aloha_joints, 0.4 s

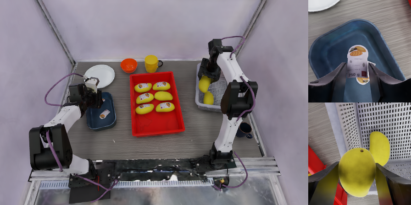R joints -6 114 106 -62 4 19, 427 -342 158, 33 -9 -94, -41 -91 -5, 55. L joints 1 86 48 -4 17 13, 386 270 104, 71 -28 -64, -35 -94 3, 36. Camera -162 21 923, 52 -6 -85, -11 -99 0
[0.017, 1.499, 0.836, -0.068, 0.298, 0.226, 0.41, -0.097, 1.983, 1.846, -1.089, 0.068, 0.335, 0.63]

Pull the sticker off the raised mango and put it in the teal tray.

[0.007, 1.647, 0.703, 0.240, 0.272, 0.226, 0.00, -0.216, 2.204, 1.964, -0.861, 0.040, 0.075, 0.17]
